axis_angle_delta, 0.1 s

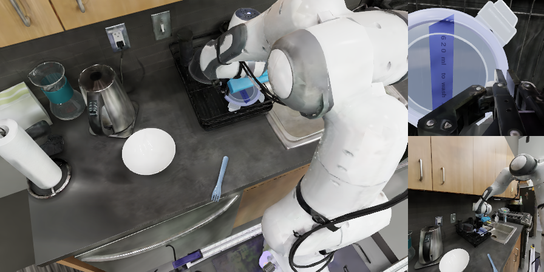R 542 -67 235, 9 8 -99, -1 100 8, 10. Camera -47 284 1070, 47 -21 -86, -42 -91 -1

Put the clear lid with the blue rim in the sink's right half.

position: 0.7 0.4 2.7; rotation: -0.15 -0.44 -0.89 6.4; gripper: 0.0
